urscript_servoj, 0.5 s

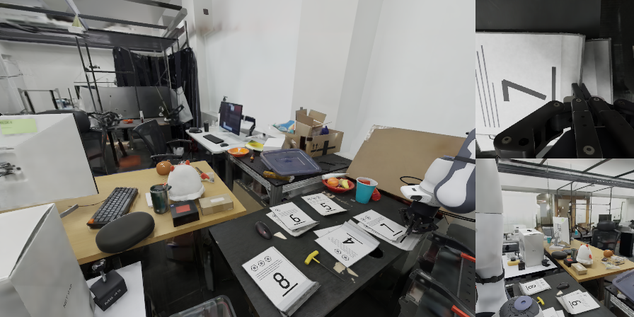R joints -62 55 -2 -127 -40 189 -100, 269 -379 36, 10 -2 -99, -96 25 -10, 3. Camera 241 588 615, 72 -60 -36, -64 -77 0
servoj([-1.0859, 0.9534, -0.0315, -2.2182, -0.7002, 3.2906, -1.7485])
rq_move(248)

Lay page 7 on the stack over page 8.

servoj([-1.3581, 0.5485, 0.2870, -2.4180, -0.6524, 2.9944, -1.8193])
rq_move(255)
